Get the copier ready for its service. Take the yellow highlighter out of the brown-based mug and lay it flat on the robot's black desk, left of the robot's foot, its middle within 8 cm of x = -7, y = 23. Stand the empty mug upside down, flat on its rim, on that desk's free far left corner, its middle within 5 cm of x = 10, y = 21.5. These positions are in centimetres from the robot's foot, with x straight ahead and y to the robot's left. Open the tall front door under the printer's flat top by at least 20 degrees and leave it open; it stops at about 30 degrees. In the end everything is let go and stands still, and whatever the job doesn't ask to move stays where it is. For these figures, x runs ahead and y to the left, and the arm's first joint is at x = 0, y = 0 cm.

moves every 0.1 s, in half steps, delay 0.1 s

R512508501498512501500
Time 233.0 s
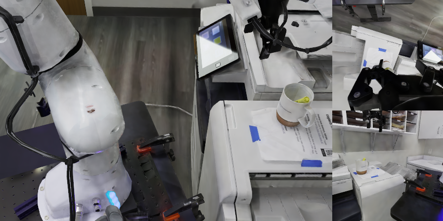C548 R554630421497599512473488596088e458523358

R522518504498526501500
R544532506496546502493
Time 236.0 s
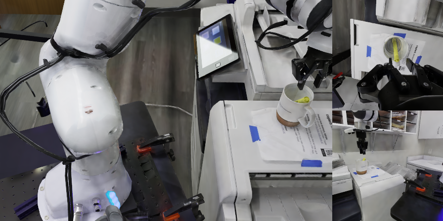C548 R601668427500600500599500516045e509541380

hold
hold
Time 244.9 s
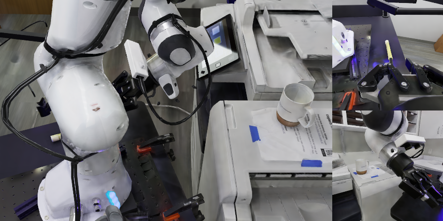C548 R459680422417553483480499598042e495535387

R697428488497576504500
R695438487498582505500
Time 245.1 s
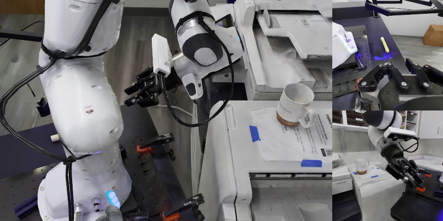C548 R476674423416554499498499600042e494533380

R687452489500590509489
R682460494503594510489
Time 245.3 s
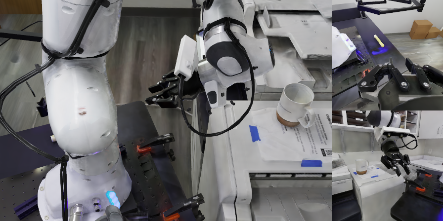C548 R492671422417553518521500598041e496532375

R670470491504594512492
R662478489506594511500
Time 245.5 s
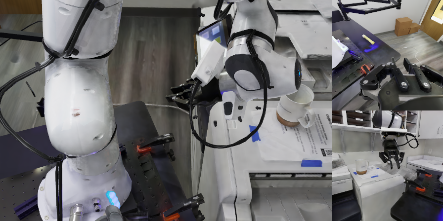C548 R507669421425552540546499589031e498532370

R650484484507594512500
R645488480507594510500
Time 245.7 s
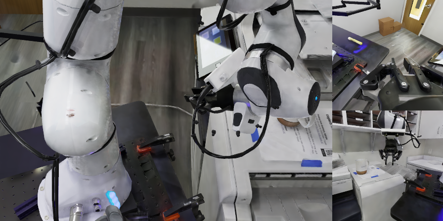C548 R520668420437550559568499574031e500533366

R643492472508596507500
R641494466507596505500
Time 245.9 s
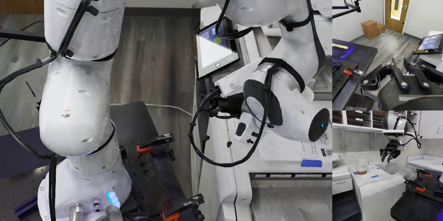C548 R532668419453547575584499554031e501533363

R633498461507596505500
R628500455509596504500
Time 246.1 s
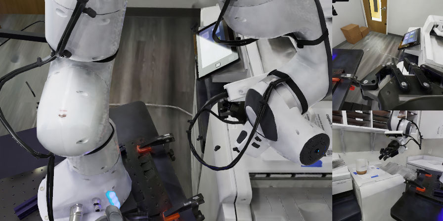C548 R545667417474545586596499530031e502533360

R623508446510596502500
R618516437509594500500
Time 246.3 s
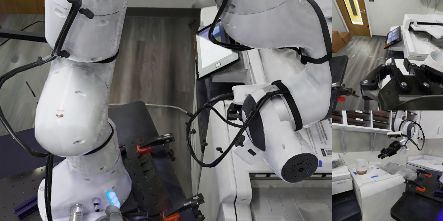C548 R556668413497542591600500503031e502534359

R615530430510594497500
R615542427511594494500
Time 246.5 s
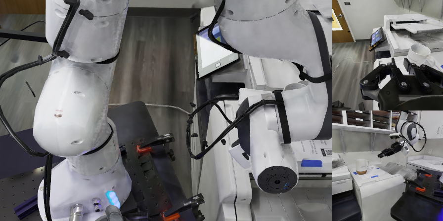C548 R567669409521539589597501476031e503534358

R621562447512592489500
R629578466515588485500
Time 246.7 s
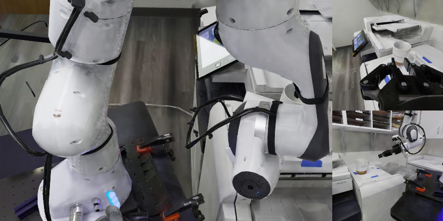C548 R578671403545536582587501451031e506536357

R612586506516568483500
R597594534513548482500
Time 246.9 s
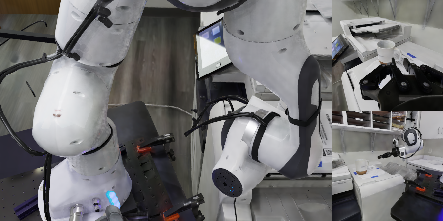C548 R587676400565531570573501431031e512541357

R572582546508528485500
R553568544505514488500
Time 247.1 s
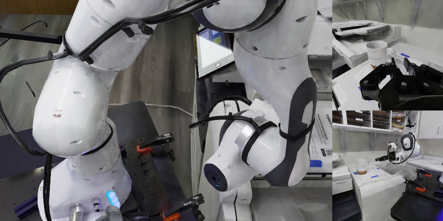C548 R594682402575525561563502422031e520548358

R534540530501506493500
R522516516499502494500
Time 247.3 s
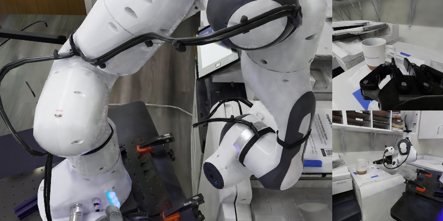C548 R597688405578523559560502420031e526554359

R514500509497500495500
R506490508497498495500
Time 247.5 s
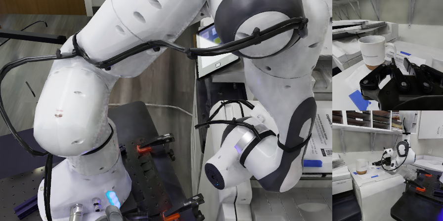C548 R598690406578522558559503419031e528557360

R502490508497498495500
R499490507497498495500
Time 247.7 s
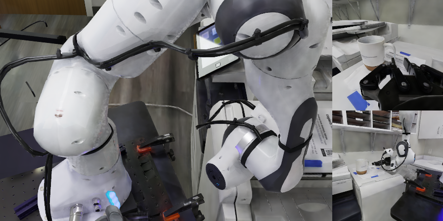C548 R599690406578522558559502419031e528557360

R499492507
R498494505
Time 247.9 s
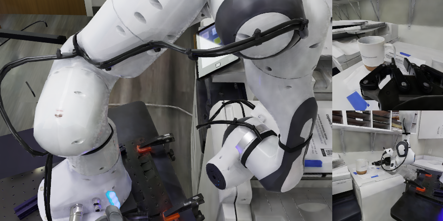C548 R599689406579522558559501419031e528557360

R497496504
R498496501
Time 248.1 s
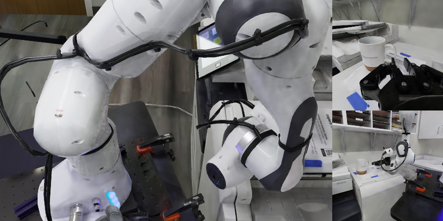C548 R599689406578521558560500420031e528557360

hold
hold
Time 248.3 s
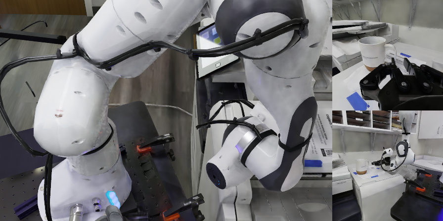C548 R599689407578521558560500420031e528557360

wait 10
R509504509
R520510517501502497500
R535518527503502496500
R547524538503500494500
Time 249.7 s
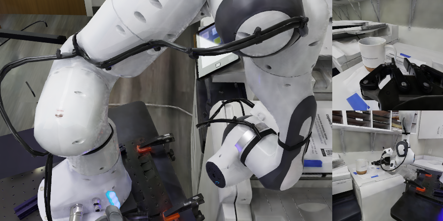C548 R600688407579521558559500419031e528557361

R555530543505500493500
R559536543507500492500e543568491
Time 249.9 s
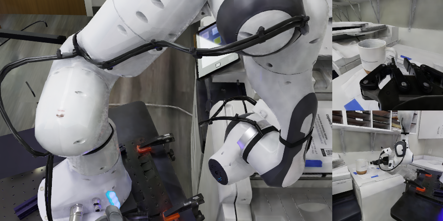C548 R602688410579519558559500419031e529558362

R553538535505500493500e541566483
R547536525506502494500
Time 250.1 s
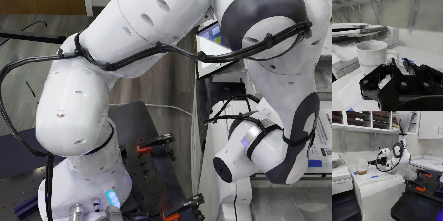C548 R606688413579516559559500420031e530560362

R539534513504502495500
R531530506504502495500
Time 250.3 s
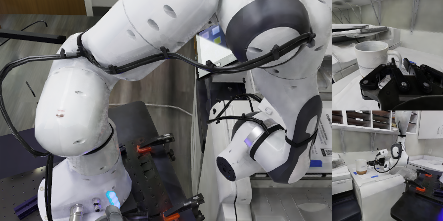C548 R608689415579515559560500420031e532563362

R524526503
R519522501e518534475
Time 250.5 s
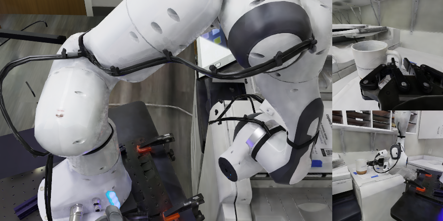C548 R609690416580514559559500420031e533564362

R514520501e516530475
R513520500
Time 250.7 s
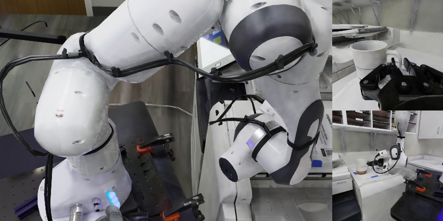C548 R610690416580513559559500419031e533565361

R511520499
R511520499
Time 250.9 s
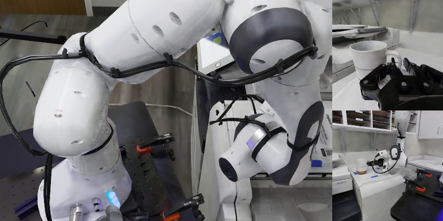C548 R610690416580513558559500419031e534565361

R509520500
R505516502
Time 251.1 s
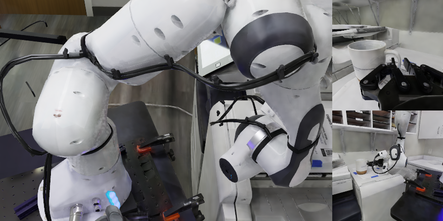C548 R611691416581512558558500419031e534566360

R504510503
R500504504
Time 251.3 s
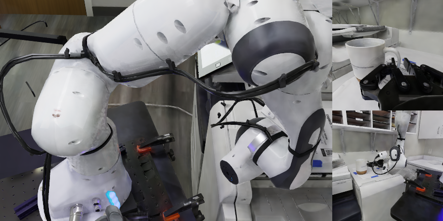C548 R611692415581512558558500419031e535568359

R499498503
R498496501
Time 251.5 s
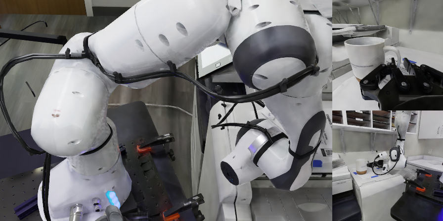C548 R612693416580512558559500419031e536569358

R497496499
R497496499
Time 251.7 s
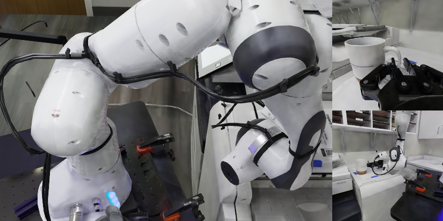C548 R612693416580512558559500419031e536569358

R497496499
R497496499
R497496499
R497496499
R497496499
R497496499
R497496499
R497496499
R496498500
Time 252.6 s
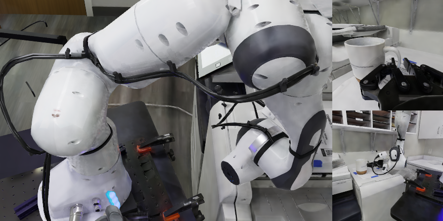C548 R612693416580512558559500419031e536569358

R496498500
hold
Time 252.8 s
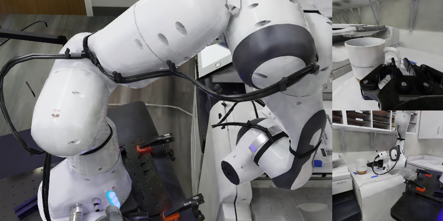C548 R612693416580512558559500419031e535568358

hold
hold
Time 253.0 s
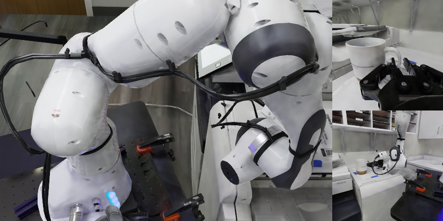C548 R611692416580512559559500419031e535568358

hold
hold
R502500499500500500470
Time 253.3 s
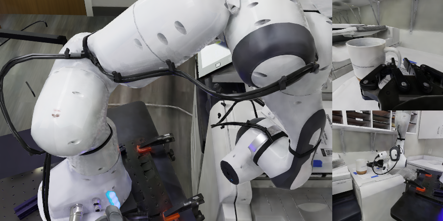C548 R611692416580512559559500419031e535568358

R502500499500500500470
R502500499500500500472
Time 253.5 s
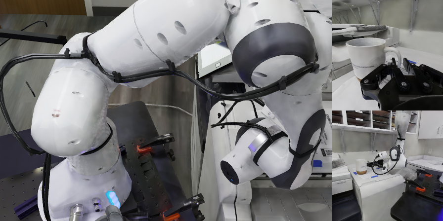C548 R611692416580512559559500419023e535568358

R500500500500500500483
R502482499500500500488e492486484
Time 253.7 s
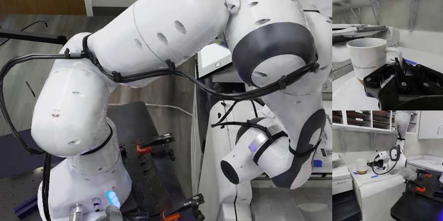C548 R611692416580512559559500419012e535568359

R501464497500500500488e483470480
R492410498495482496488
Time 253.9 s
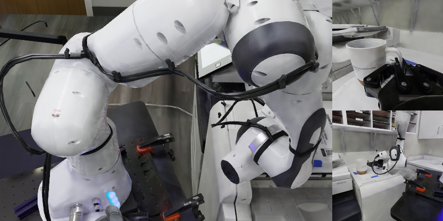C548 R611691416580512559559500419012e535567358

R484360495490462490490
R464350492480442475490
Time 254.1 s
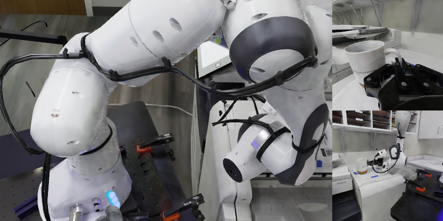C548 R611688418577513563564497423011e533564358

R450350486475430461490
R430380487472426451490
